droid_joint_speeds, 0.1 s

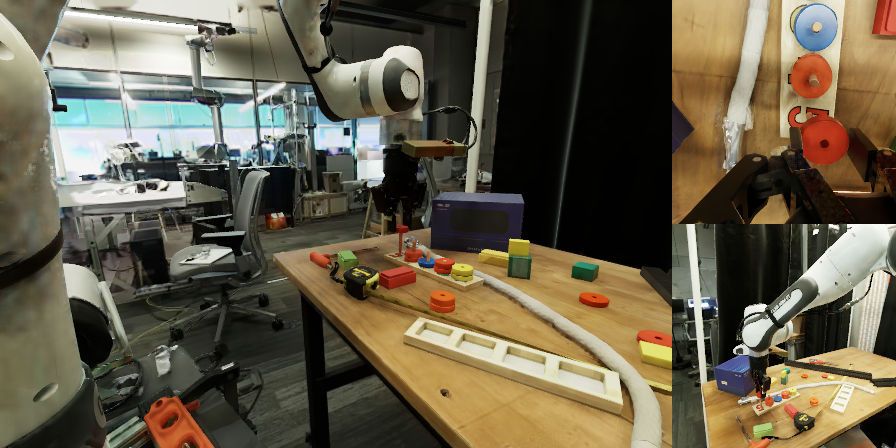R joints 11 23 2 -107 -1 130 -68, 615 146 82, 0 -1 -100, -99 14 0, 36. Camera 63 -302 246, 62 75 -22, 76 -65 -3

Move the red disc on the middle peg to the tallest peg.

[0.00, 0.11, 0.00, 0.12, -0.01, -0.01, 0.00, 1.00]
